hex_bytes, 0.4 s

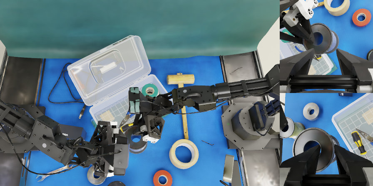R 1 805 223, -58 78 -22, -4 24 97, 23. L -34 751 154, 60 76 23, -5 33 -94, 39. Camera 1018, 2 91 40, 100 -2 0

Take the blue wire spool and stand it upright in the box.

8028097F77E57F280BFFF8057F77FE80080080065D
